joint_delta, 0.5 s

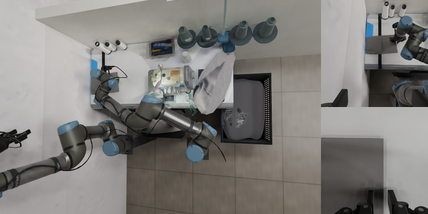R joints -30 -151 -43 -76 91 54, 533 371 188, 0 0 -100, 11 -99 0, 23. L joints 22 -86 -18 -172 68 112, 165 522 885, 41 3 -91, 2 -100 -3, 87. Camera 255 -460 1666, 4 29 -96, 0 -96 -29

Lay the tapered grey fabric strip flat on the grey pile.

R501503492506500501499
